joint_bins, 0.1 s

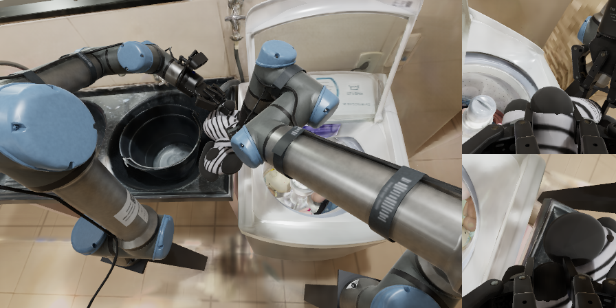R joints -35 -96 -108 -60 110 199, 334 38 197, -23 28 -93, -56 75 36, 30. L joints -79 -100 -107 -107 36 108, 445 106 231, -25 -87 -42, -88 3 47, 35. Camera -3 -102 821, 43 23 -87, 25 -96 -14

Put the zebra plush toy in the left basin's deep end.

128 128 128 128 128 128 202 128 128 128 128 128 128 1
